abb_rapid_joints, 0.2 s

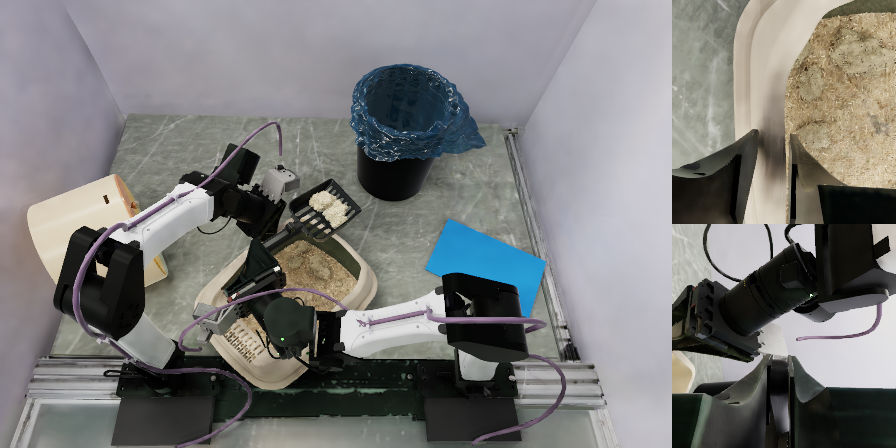R joints 87 100 56 43 51 -87, 178 122 267, 81 58 -1, 3 -3 100, 11. L joints -24 92 64 -36 21 17, 296 114 113, 24 -50 -83, -73 -65 18, 21. Camera -182 -1 965, 51 -3 -86, -1 -100 3
T_ROB_R: MoveAbsJ [86.9,99.6,56.0,43.4,51.0,-87.1], vmax, fine, tool0;
T_ROB_R: g_MoveTo 11.2;
T_ROB_L: MoveAbsJ [-24.2,91.9,64.0,-35.8,20.9,16.9], vmax, fine, tool0;
T_ROB_L: g_MoveTo 21.5;

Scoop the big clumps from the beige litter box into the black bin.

T_ROB_R: MoveAbsJ [78.6,91.7,59.7,29.4,43.1,-84.6], vmax, fine, tool0;
T_ROB_R: g_MoveTo 0.0;
T_ROB_L: MoveAbsJ [-24.0,92.2,63.0,-35.8,20.1,17.4], vmax, fine, tool0;
T_ROB_L: g_MoveTo 12.0;
